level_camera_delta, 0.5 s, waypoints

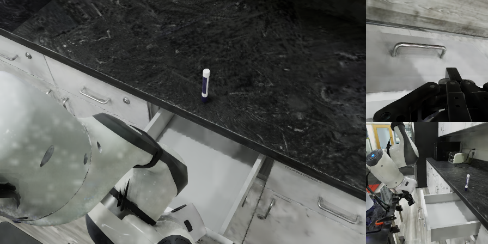R -84 827 313, -20 86 47, -93 -32 18, 0. Camera 814, 0 81 59, 100 0 0

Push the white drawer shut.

R514578527499502501500
